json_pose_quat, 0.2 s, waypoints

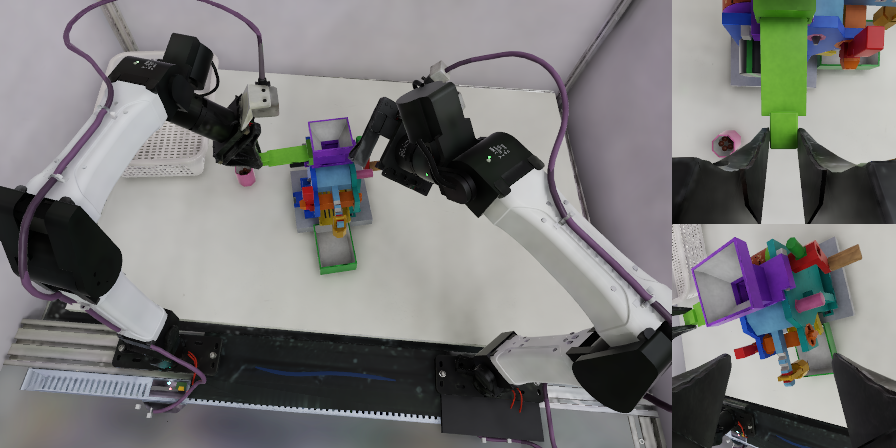R 289 -61 272, 68 33 -66, -6 -87 -49, 85. L 327 155 212, 16 -70 -70, -97 -24 2, 22. Camera -122 -14 829, 46 2 -89, 7 -100 1
{"right": {"position": [0.289, -0.061, 0.272], "rotation": [0.227, -0.903, 0.118, -0.344], "gripper": 0.085}, "left": {"position": [0.327, 0.155, 0.212], "rotation": [0.248, 0.729, -0.562, 0.300], "gripper": 0.022}}

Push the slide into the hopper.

{"right": {"rotation": [0.230, -0.903, 0.118, -0.344]}, "left": {"position": [0.331, 0.147, 0.212], "rotation": [0.246, 0.723, -0.572, 0.300], "gripper": 0.000}}
